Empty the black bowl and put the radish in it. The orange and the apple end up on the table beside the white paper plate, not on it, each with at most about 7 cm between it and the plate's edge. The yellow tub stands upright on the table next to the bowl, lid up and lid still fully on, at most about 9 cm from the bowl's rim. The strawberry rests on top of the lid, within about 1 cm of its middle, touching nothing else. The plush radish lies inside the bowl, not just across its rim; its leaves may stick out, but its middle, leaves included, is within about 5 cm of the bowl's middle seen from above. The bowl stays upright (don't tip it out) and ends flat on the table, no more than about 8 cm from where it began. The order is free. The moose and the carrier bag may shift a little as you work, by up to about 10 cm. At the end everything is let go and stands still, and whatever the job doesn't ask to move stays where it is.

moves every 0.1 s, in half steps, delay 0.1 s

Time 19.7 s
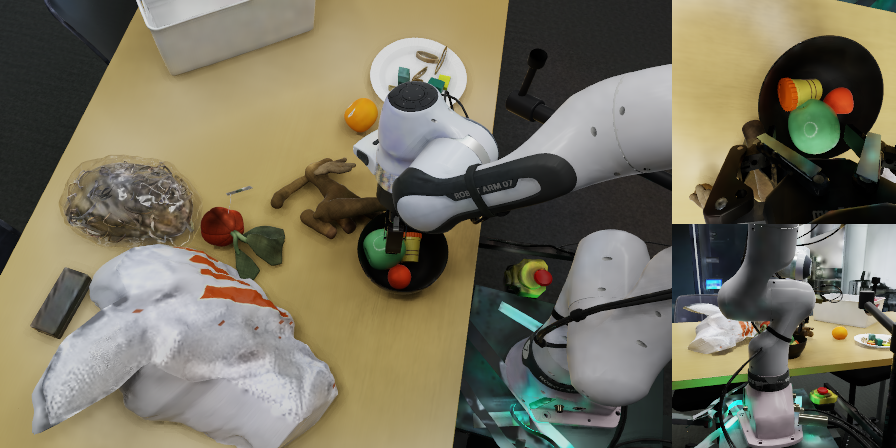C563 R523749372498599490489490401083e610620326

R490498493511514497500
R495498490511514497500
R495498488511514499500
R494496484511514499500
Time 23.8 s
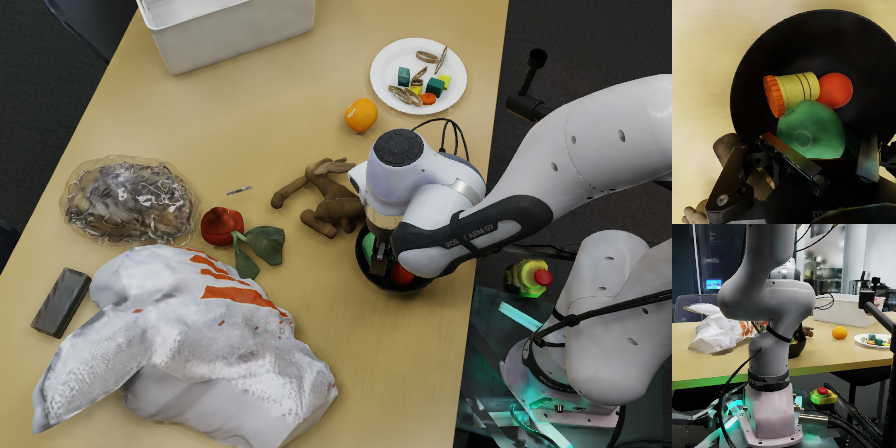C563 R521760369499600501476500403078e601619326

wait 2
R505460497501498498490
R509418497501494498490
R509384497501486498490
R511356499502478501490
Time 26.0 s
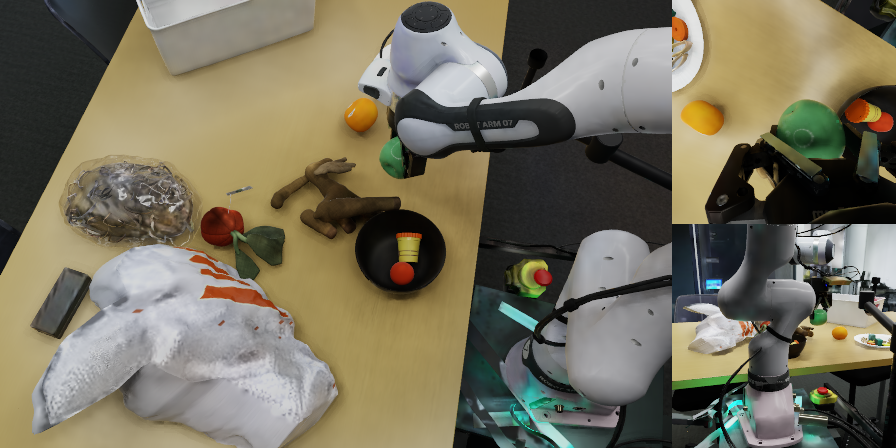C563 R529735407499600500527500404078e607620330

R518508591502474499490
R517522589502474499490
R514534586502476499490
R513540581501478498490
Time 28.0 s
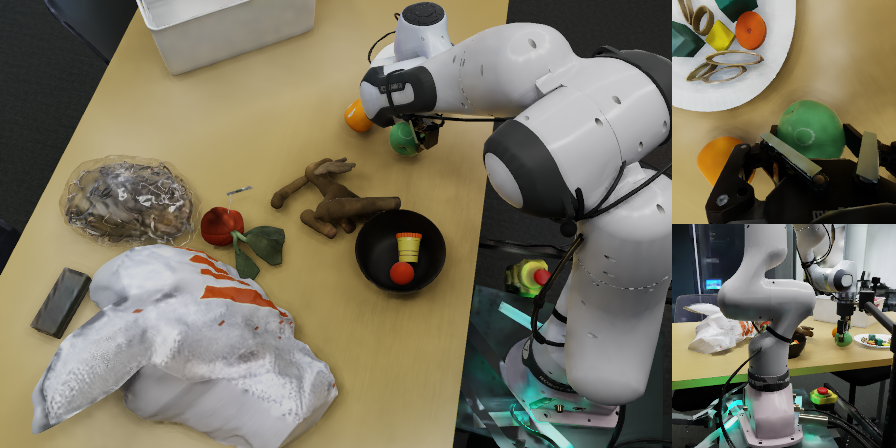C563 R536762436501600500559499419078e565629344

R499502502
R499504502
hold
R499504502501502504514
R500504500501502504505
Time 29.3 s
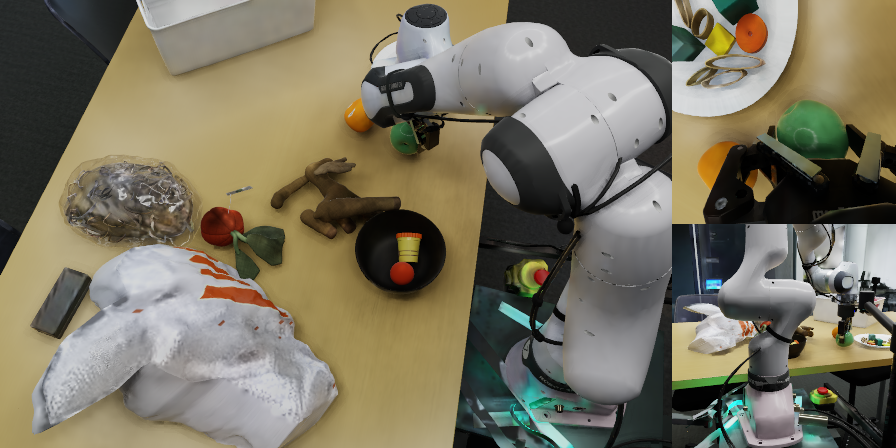C563 R536763437500600501558500419083e565629345

R498494493
R500496494
R502498494
R503500497
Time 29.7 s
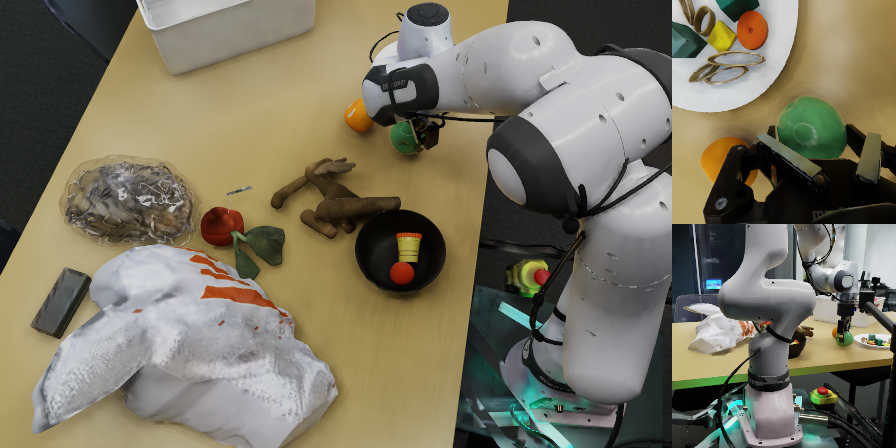C563 R536762437499600500558501419083e566629344

hold
hold
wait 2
R502462501
R501422498
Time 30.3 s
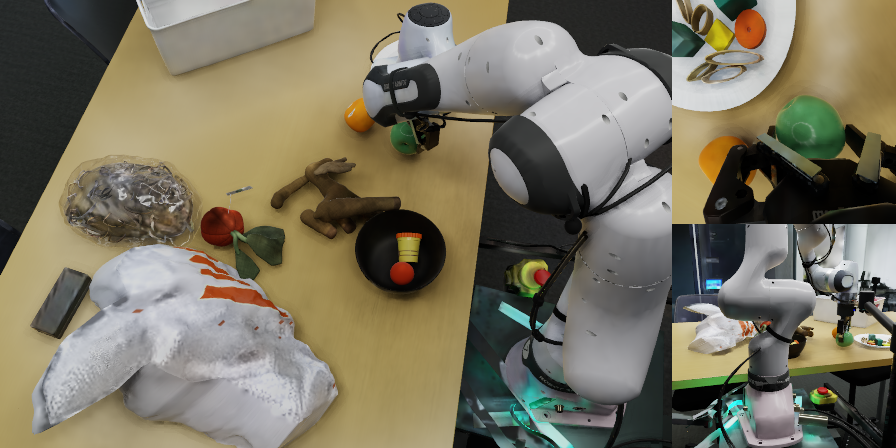C563 R536762436499600500559501419083e569628344

R500384487495488496500
R497360476491480495500
R495364463489476497495
R495382455489476495495
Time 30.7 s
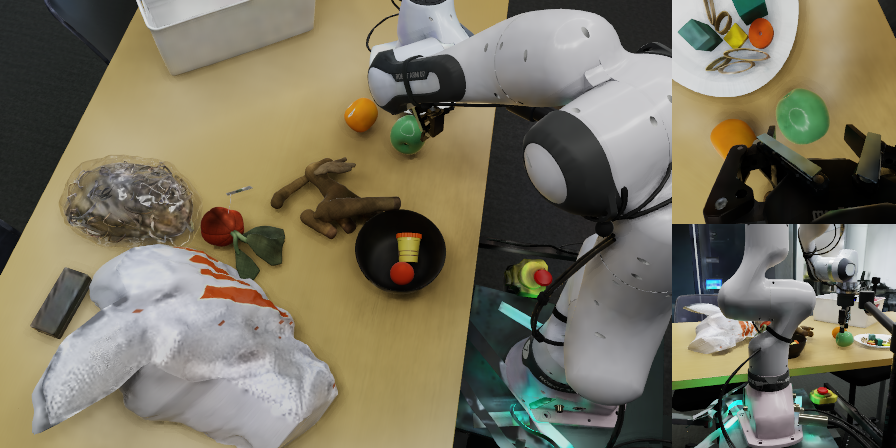C563 R535746435501600498567498426082e578624340

R494412436487474494493
R493436420488470492500
R490458428490474491500
R491476420490474491500
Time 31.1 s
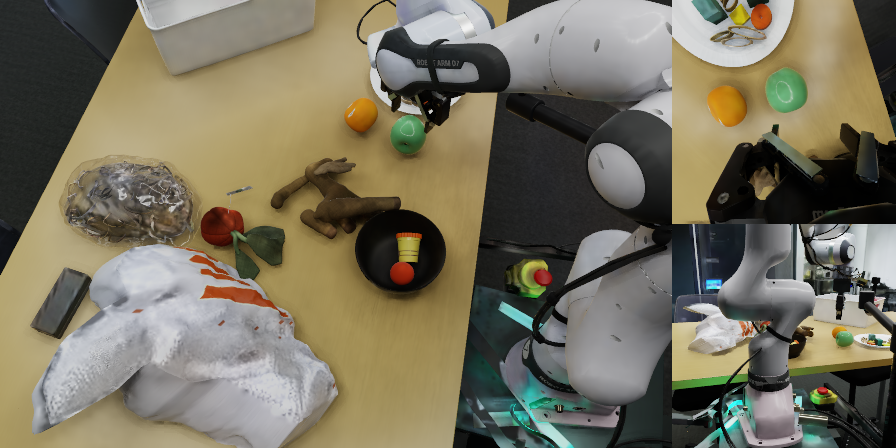C563 R534734426503600493577493436075e590621336

R494490410490474491500
R496496411490476493500
R495498405490474493494
R494496402490474493494
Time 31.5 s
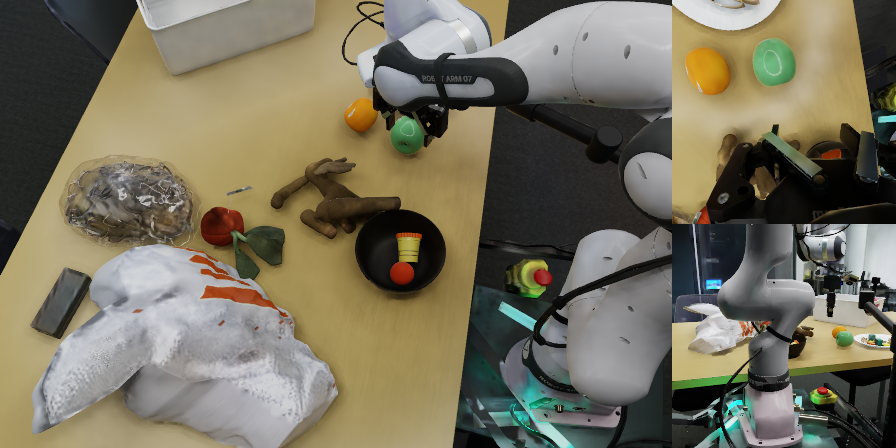C563 R532734414507599489584488447073e596620334

R497496407492474493495
R495500405492474493500
R496502403492472493500
R498504410492474493500
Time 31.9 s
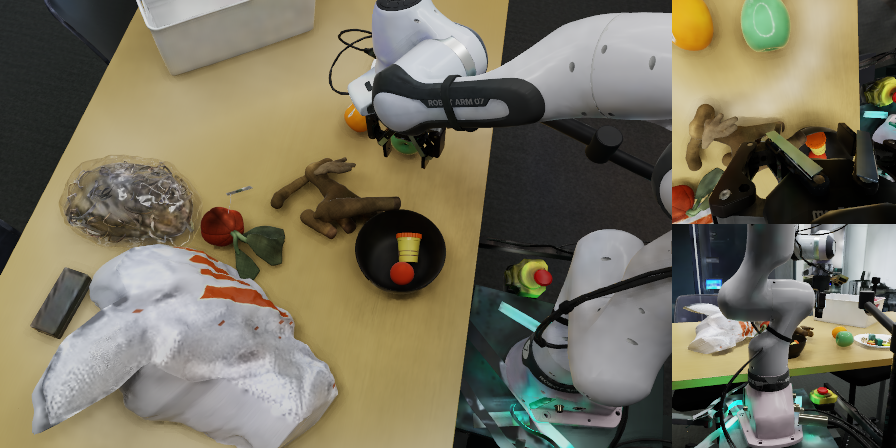C563 R530734400511598486590484460069e601620332

R499514408492472493494
R499520412492474493494
R500524418492474493495
R503518442494482494500
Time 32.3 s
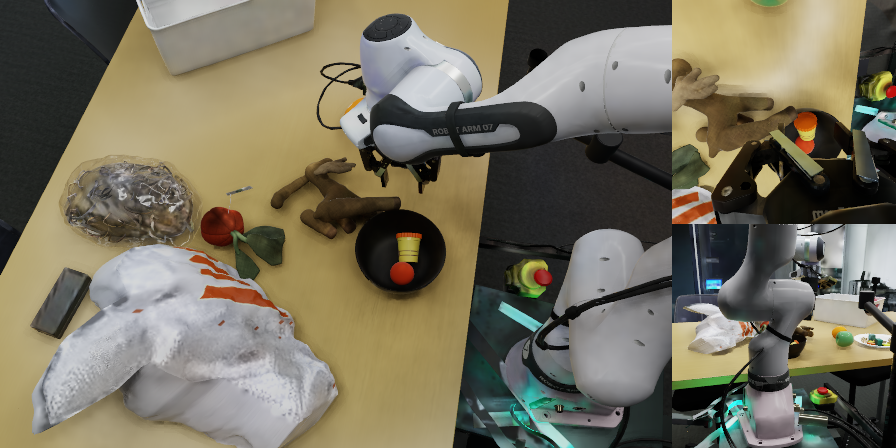C563 R529736387515597483594481473062e604620330

R503518455494484494500
R505518464495486494500
R504520466495488494500
R501518469495490494500
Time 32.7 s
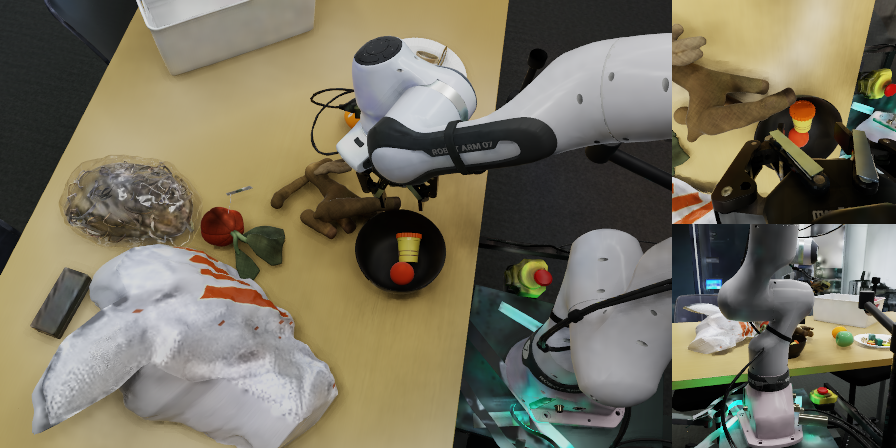C563 R529739380518597482596479481062e605620330

R500516473497492495500
R498514479497492497500
R498514480499494498500
R497514482499494498500
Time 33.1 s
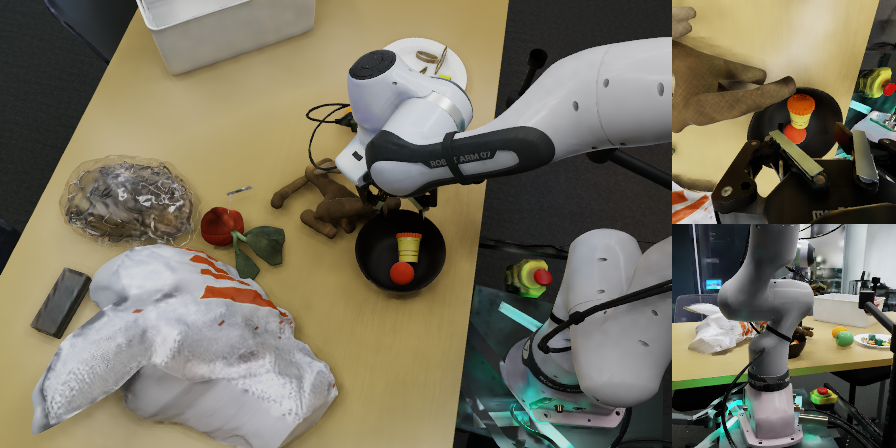C563 R529741376520596481596477486062e604620330

R494514484
R493512488499496498500
R494510492
R494508498
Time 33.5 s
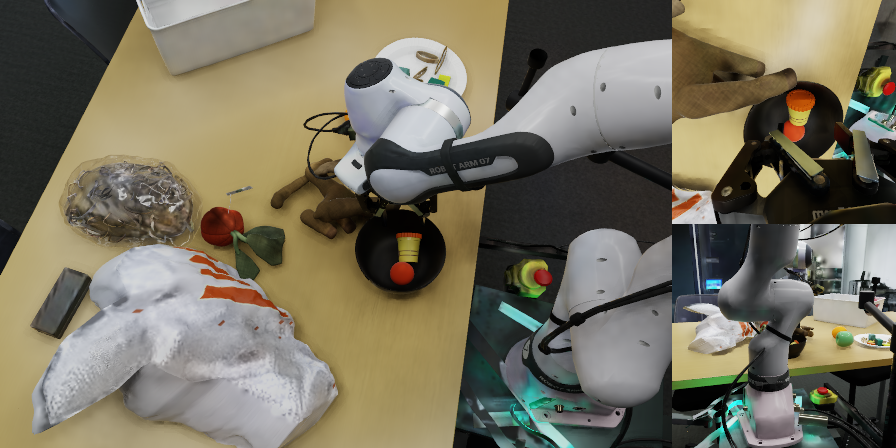C563 R529742374521596481596476488062e604620330

R494508500
R494508500
R494506500
R494506500
R495506503
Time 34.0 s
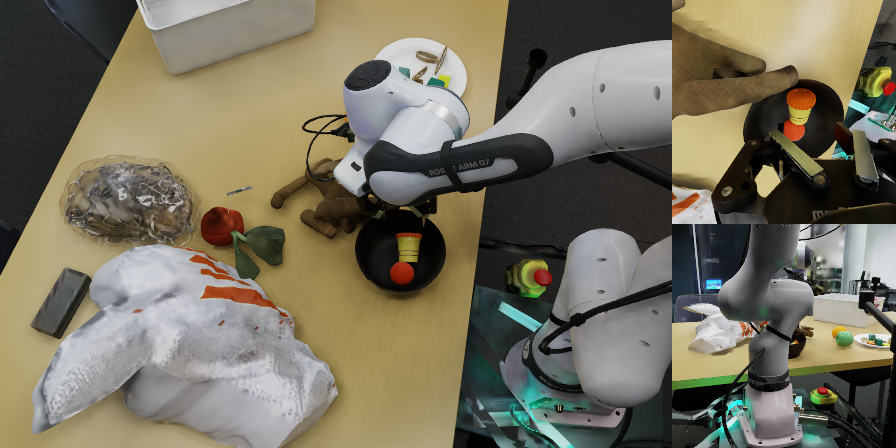C563 R529742374522596481597476489062e604620330

R497506503
R497504503
R497502503
R497500503
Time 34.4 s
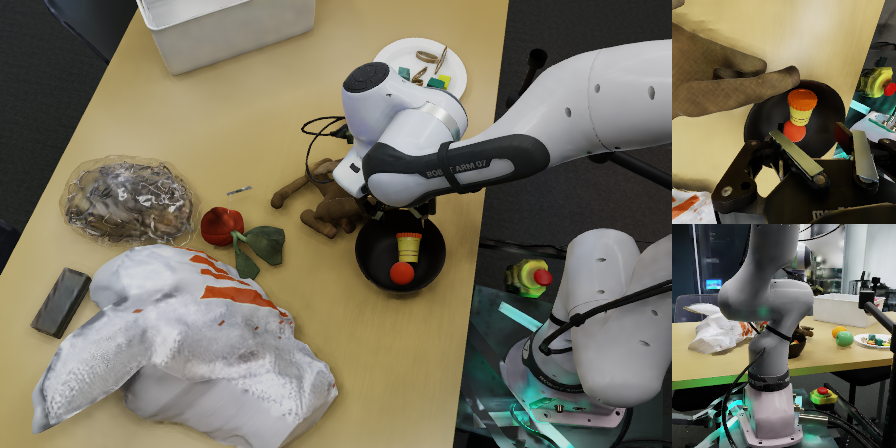C563 R529743374522596481596476489062e603620331

R498498501
R498496501
R498496501
R498496501
hold
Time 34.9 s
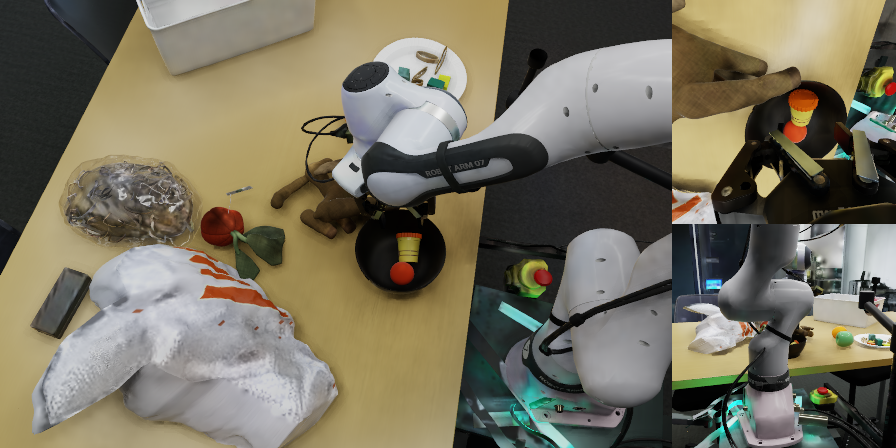C563 R528743374522596481596476488062e603620331

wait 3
R511528493
R517552486496500501500
R522568484
R522574482
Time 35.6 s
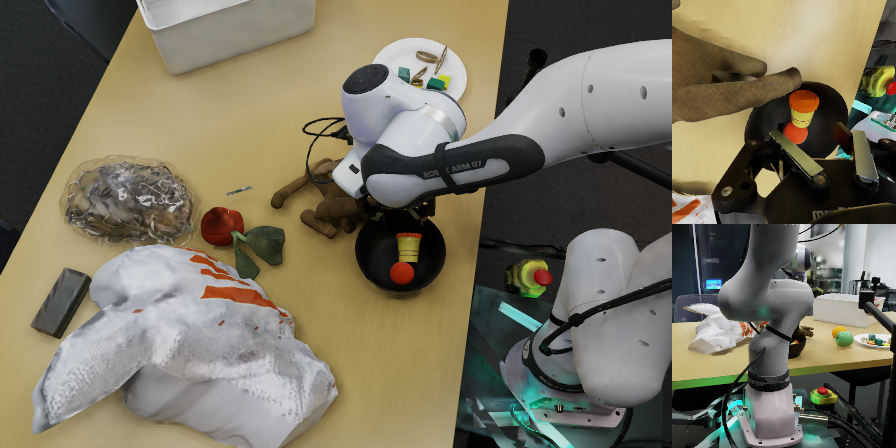C563 R529747373522596480596475487062e601620331

R520566483
R515556484
R510546486
R510538488
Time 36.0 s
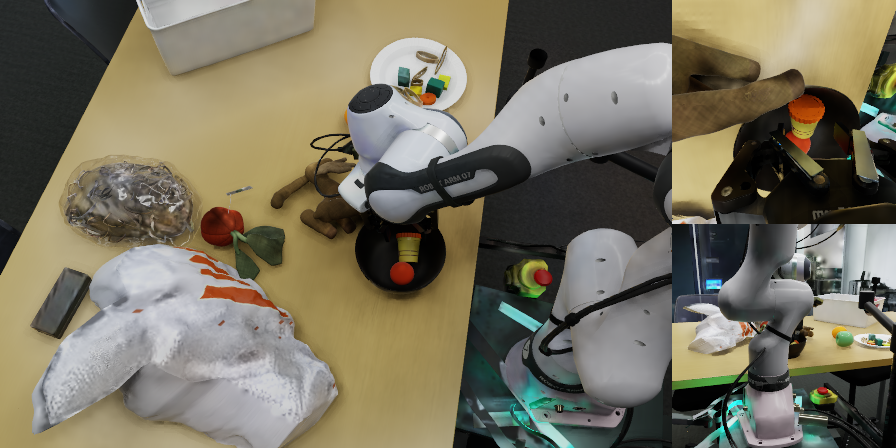C563 R532755372523595480596474487062e597620332

R507534490
R507530490
R507526490
R507524490
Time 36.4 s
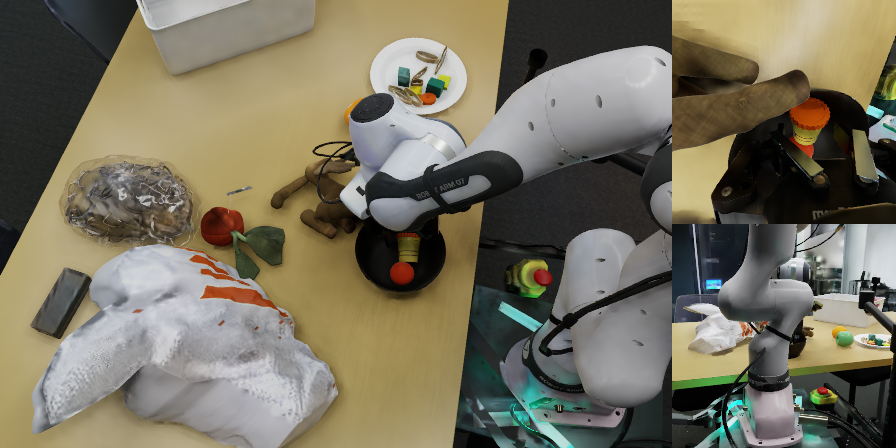C563 R532759371523595480596474486062e594620332

R507522490497496503500
R507520492497496503500
R507516492499496504500
R506514494499496504500
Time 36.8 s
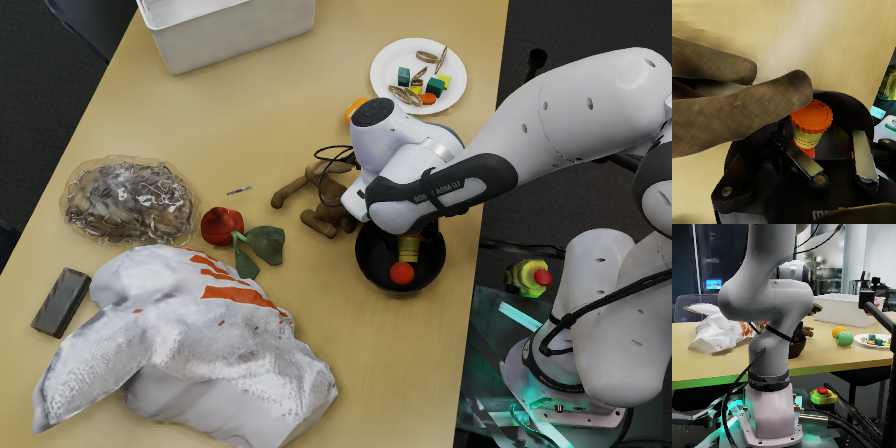C563 R533761371523595479596474486062e593620332

R504510493498496506500
R504508493498496506500
R504508493498496506500
R505508491499494504460
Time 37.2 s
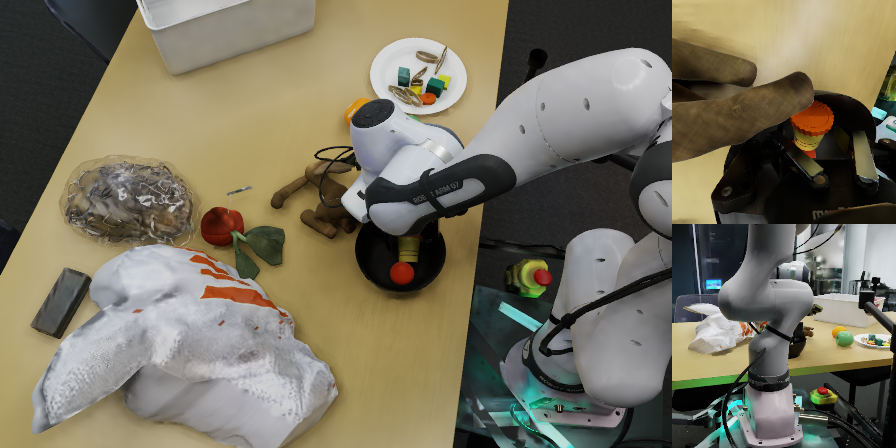C563 R533761371523595480596474486062e593620332

R505506491499496504460
R504502495499496504460
R501500496499498502460
R501496498499500502460
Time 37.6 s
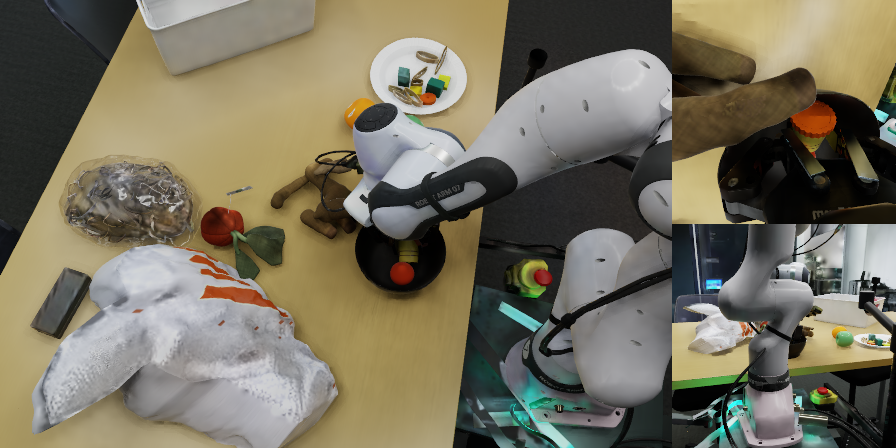C563 R533762370522595480596475489041e593620333

R501496498499500502460
R501496498499500502460
R501496498499500502460
hold
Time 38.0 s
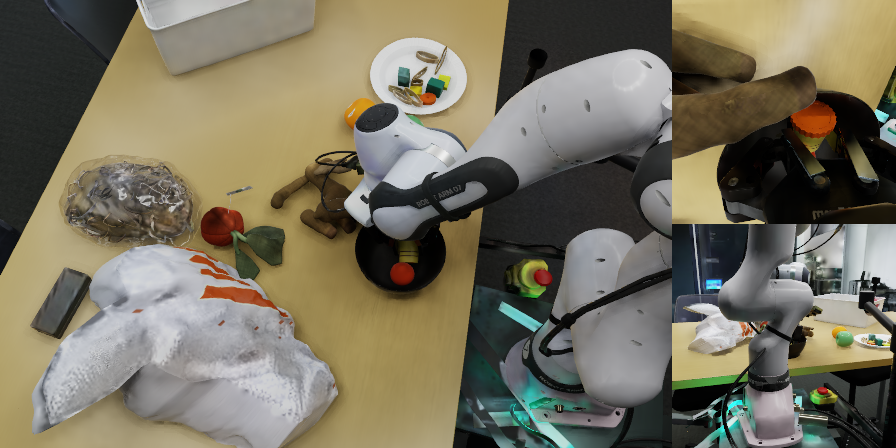C563 R533762370522595479596476489041e593620332

hold
hold
hold
hold
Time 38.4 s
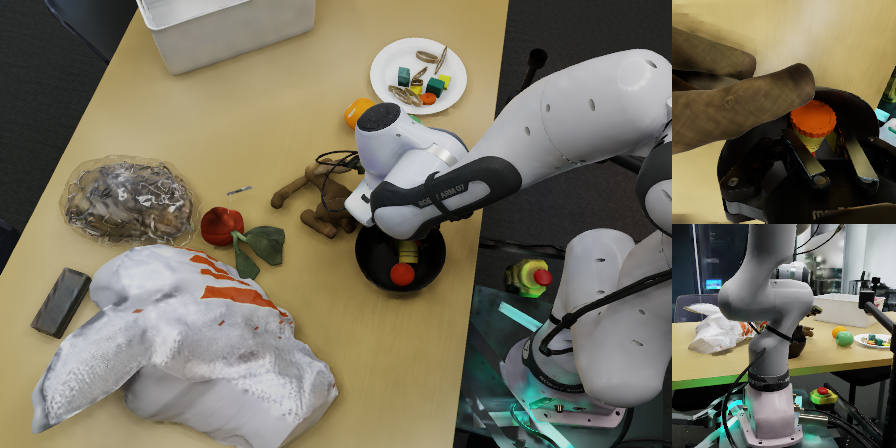C563 R533762370521596479597477489041e594620332

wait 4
R494464505
R487428509504500499490
R486402498518494501490
R489386488535492502490
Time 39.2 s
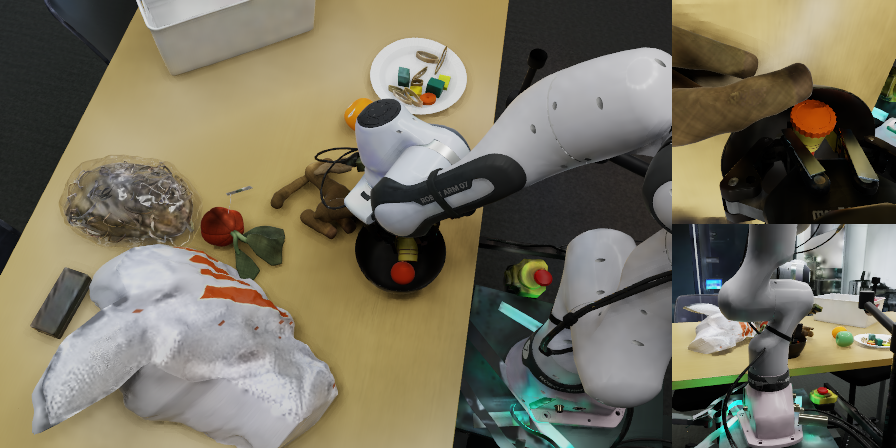C563 R532759370520596480597477489041e598620332

R493388469546490506490
R498396451550492507490
R501420435552492509490
R502438432554492508490
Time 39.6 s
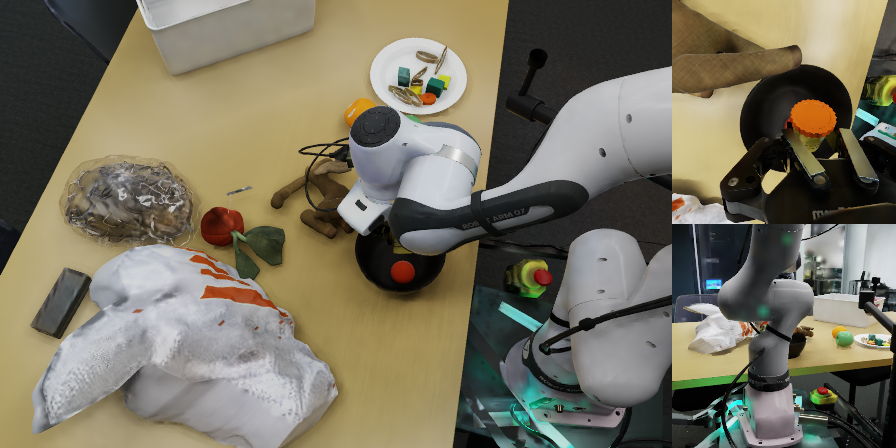C563 R528742365518598504598483492041e615622325

R497460426554490508490
R492472424554490508490
R485484420554490508490
R477490416554490508490
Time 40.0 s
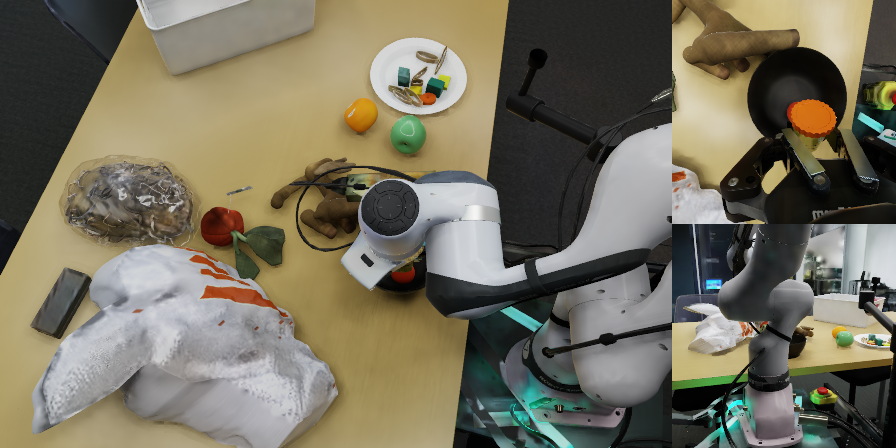C563 R526737354512595530599489495041e626625320

R484494441540494506490
R481498444540494506490
R479498446544494505490
R474506440551492505490
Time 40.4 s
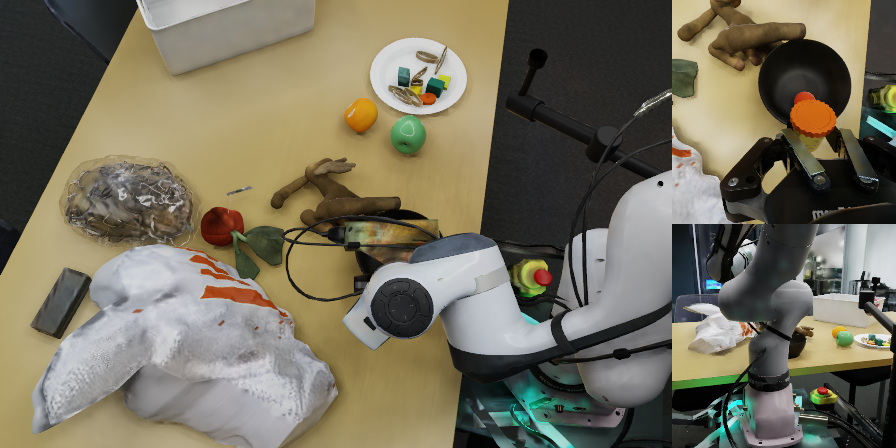C563 R524737344506587549600494499041e625624316

R472518433555490506490
R471538437555488506490
R470554441553490506490
R471574450553490506490
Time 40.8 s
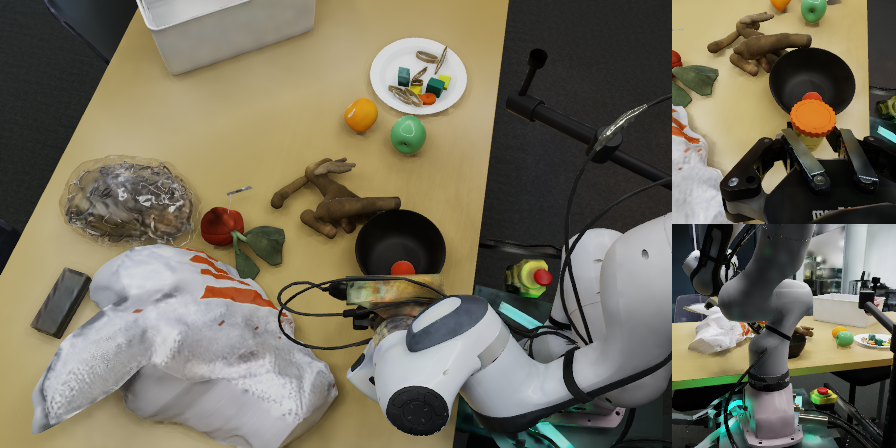C563 R522740336498571571600499504041e615622313

R471582458549490504490
R473574465537494503490
R476572470525498501490
R474564475516500501490
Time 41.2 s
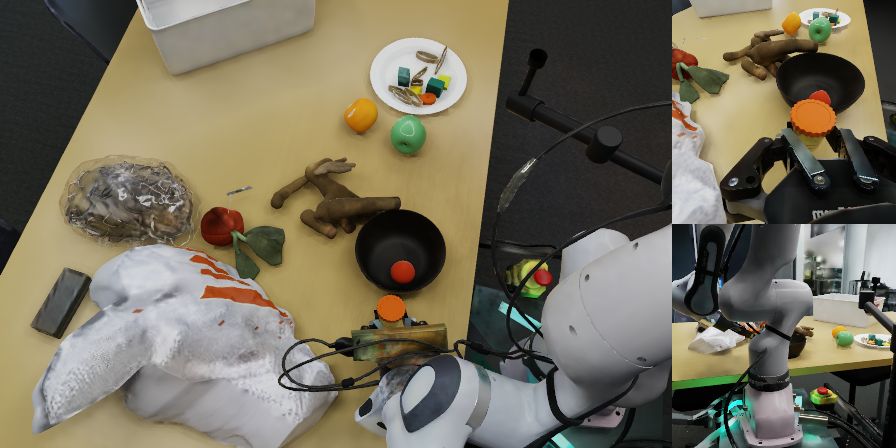C563 R521748334492556583600500510041e597619310

R475556480514500502490
R479548481512500502490
R482542482510500503490
R482536482508500502490
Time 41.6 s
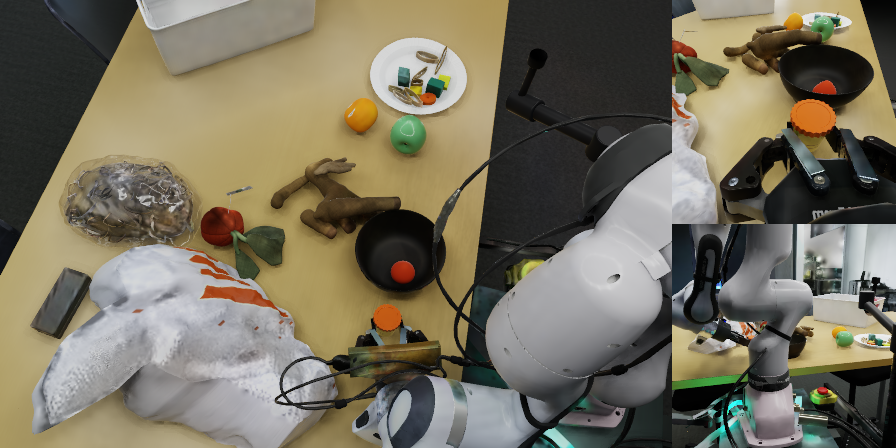C563 R520756333492550586599499510041e579621310

R482530482508498502490
R484522483506498502490
R486522485
R486522485
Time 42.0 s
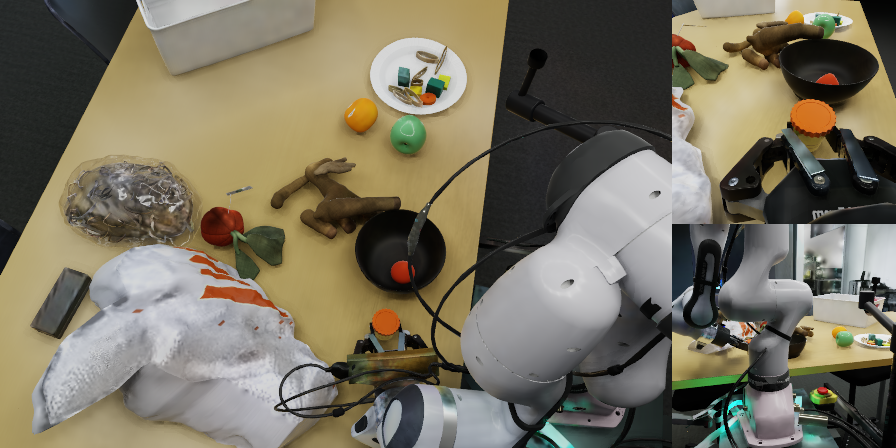C563 R520759332492549587599498510041e573622310

R486518485
R485516487
R487512488
R486510490
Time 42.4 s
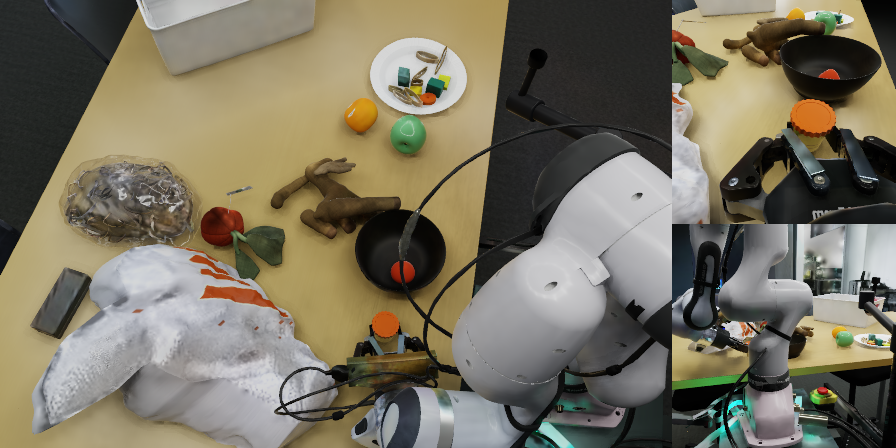C563 R520761332491549587599498511041e570623310

R486508490503500503514
R486508490503500503505
R486506490503500503505
R486508490
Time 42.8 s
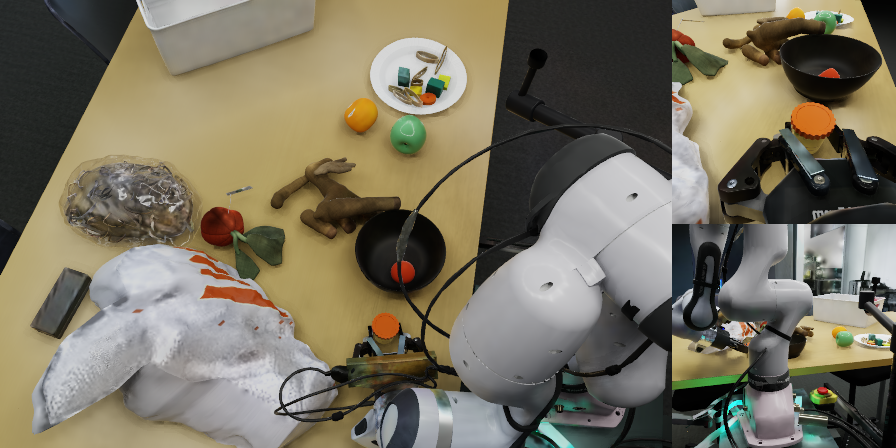C563 R519761332491548587599499511045e568624310

R489508488
R493508489
R498506493
R499502496
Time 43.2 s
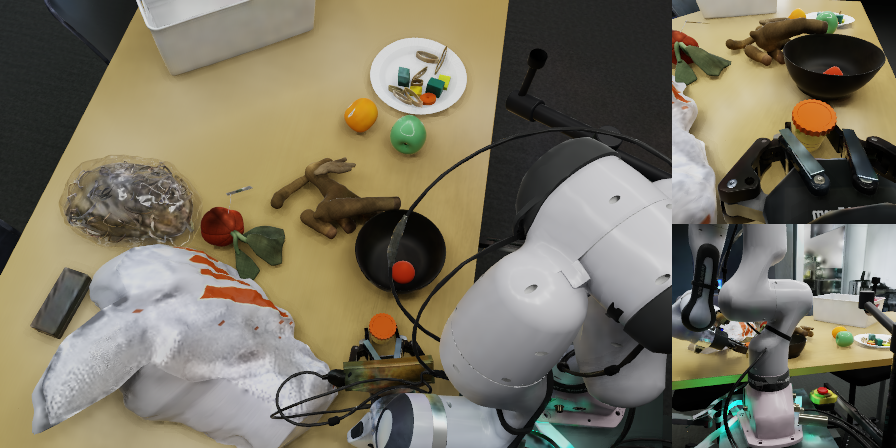C563 R518762331491548587599499510045e566625310

hold
R502496501
R501496502499500502529
R501496502499500502529
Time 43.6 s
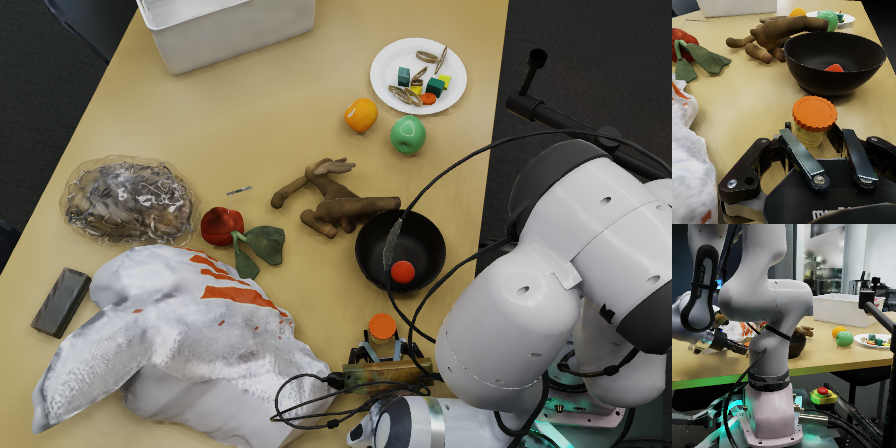C563 R518763330491548587599499510047e565625310

R501496502499500502526
R501496502500500500518
R501496502500500500510
R501496502
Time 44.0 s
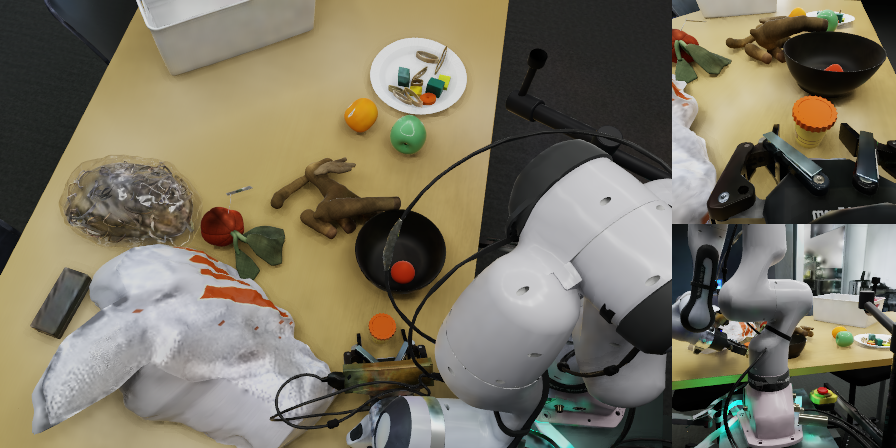C563 R518763330491548587599500510074e565625310

R501496502
R501496502
R501496502
R501496502
R504498501
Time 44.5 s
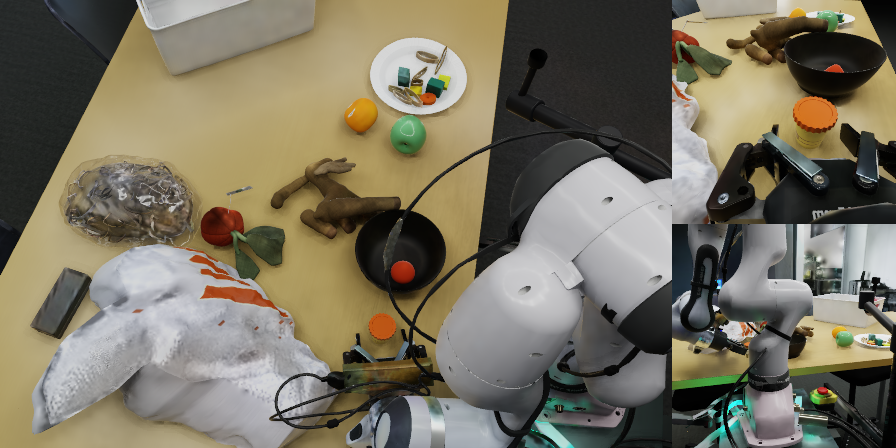C563 R517762330491548588599500510075e565625310

R504500501
R504500501
hold
hold
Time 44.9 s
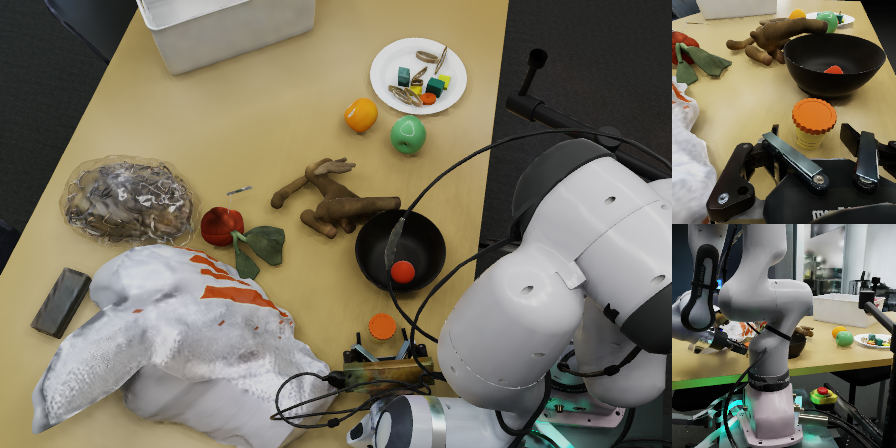C563 R518762331491547588599500510075e567624310

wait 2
R503466484
R504430472
R506412475486498498500
R503402482473494498500
R507410504461492499500
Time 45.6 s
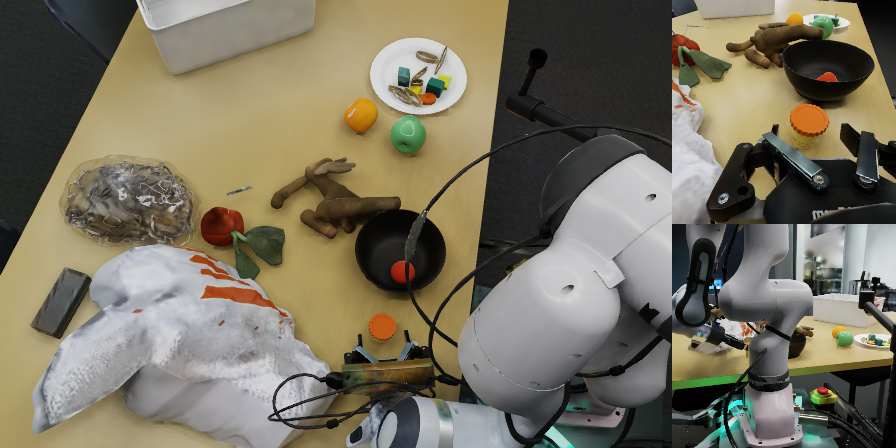C563 R518754327494552585600497509075e580622310

R510420524454490499500
R514436542451490498495
R518450549446490498495
R520468550444490498494
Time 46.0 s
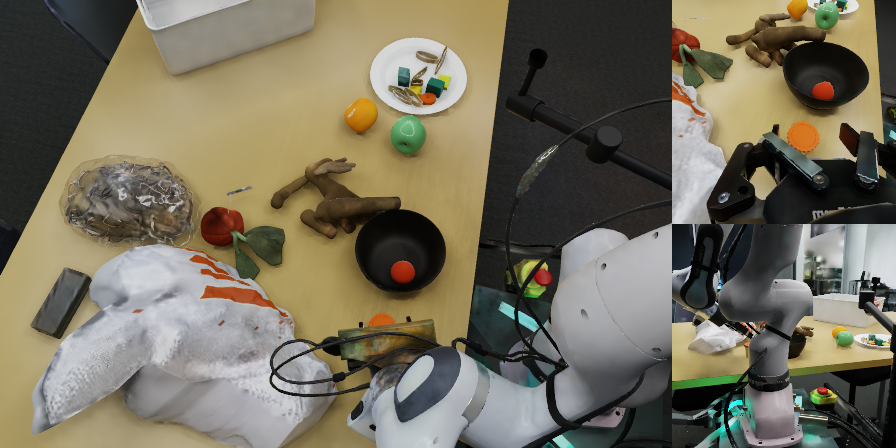C563 R519744332494570571599495513070e608621312

R519482548444490498500
R519492548443490495500
R517500549443490495500
R519506554444492493500
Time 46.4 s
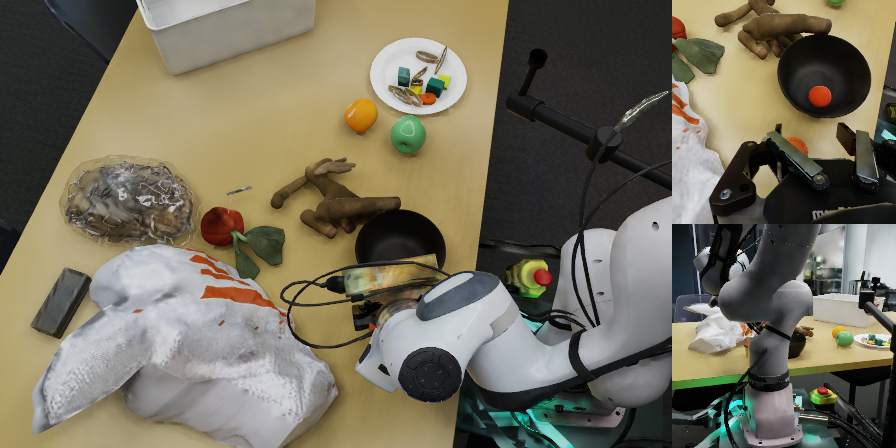C563 R522741340495587549598496518068e628626318

R522510559444492493500
R525516562444494493494e533520543
R525520562444494493494e517514547
R516514544461498497500
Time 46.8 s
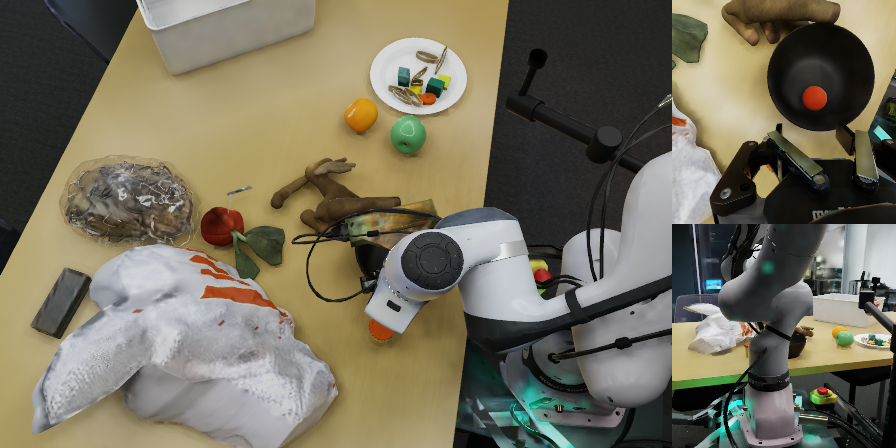C563 R526743349497597523597497523061e636630324

R508512542464498495500
R504512541468498495500
R503514545469498493500
R500512540478500491500
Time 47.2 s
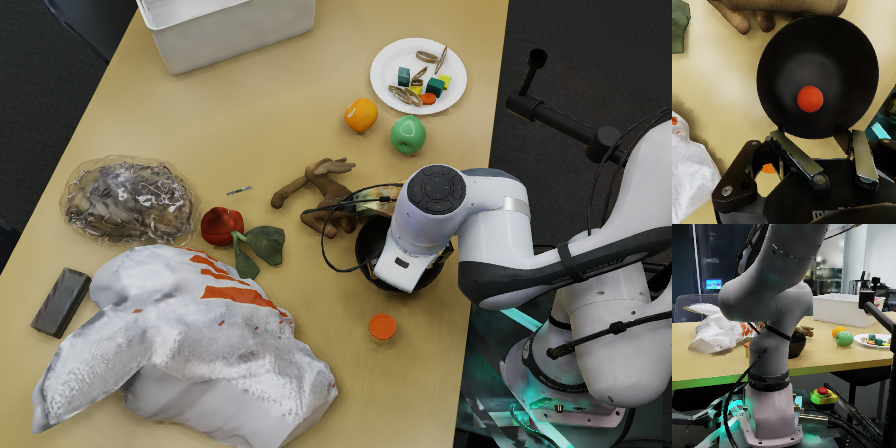C563 R528744352497600507597501526062e638631328

R501512538482502490500
R502514534485502489500
R502514534485502489500
R504514535485502489500e452482534
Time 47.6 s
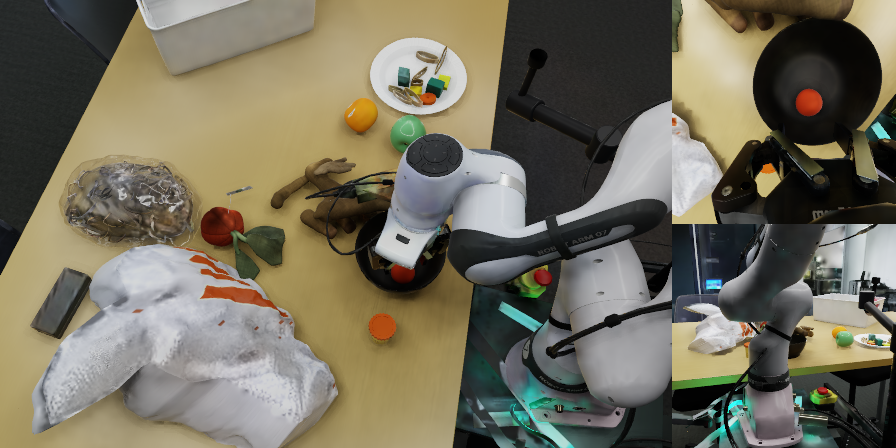C563 R528746355497600496596504527062e636630332

R506514535485502487500e452482534
R506512535485502487500
R507510533487502488500
R505508531491502487500
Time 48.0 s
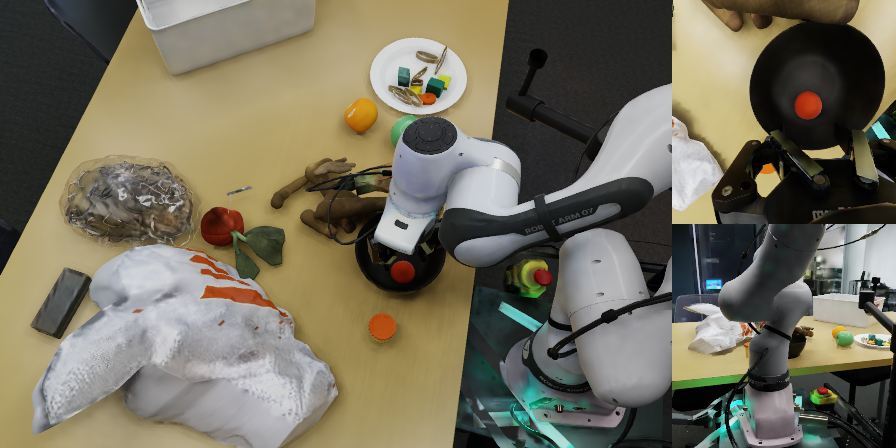C563 R528747358498599488596505528062e633630335

R506506527495502488500
R506504523497502489500
R506504521499504489500
R506502521499504489500
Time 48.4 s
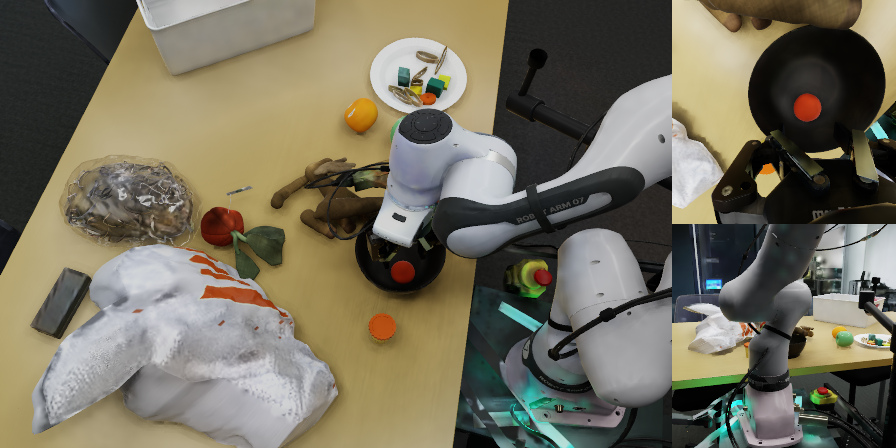C563 R528748358500599486596505529062e631629336

R506502521498504491500
R505502518500504492500
R502502513500502494500
R502502507
